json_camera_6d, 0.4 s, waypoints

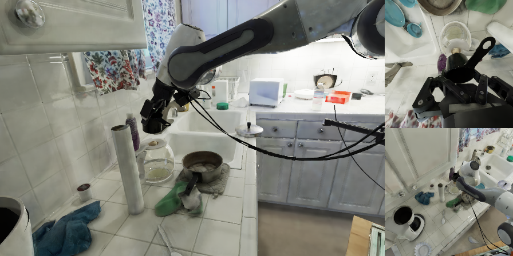R -152 -30 749, -44 74 51, -39 36 -85, 76. Camera 469, -6 -93 -36
{"arm": {"position": [-0.152, -0.030, 0.749], "rotation": [0.808, 0.574, -0.131, -0.392, 0.358, -0.848], "gripper": 0.076}}

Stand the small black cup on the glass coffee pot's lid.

{"arm": {"position": [-0.145, -0.009, 0.754], "rotation": [0.807, 0.575, -0.135, -0.395, 0.356, -0.847], "gripper": 0.037}}
